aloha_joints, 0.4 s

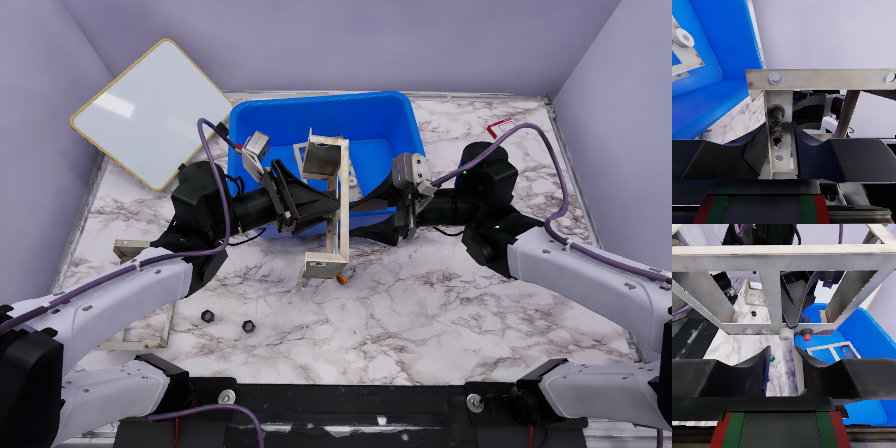R joints 28 84 43 29 -62 -19, 259 -2 198, -1 100 -9, 99 2 15, 38. L joints -24 76 33 37 40 -74, 275 43 209, 45 -89 -10, -14 -18 97, 37. Camera -24 32 715, 47 0 -89, 1 -100 1
[-0.415, 1.334, 0.568, 0.654, 0.693, -1.288, 0.41, 0.487, 1.458, 0.757, 0.511, -1.081, -0.329, 0.42]

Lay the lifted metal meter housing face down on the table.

[-0.415, 1.334, 0.568, 0.654, 0.693, -1.288, 0.00, 0.531, 1.478, 0.792, 0.542, -1.016, -0.289, 0.42]
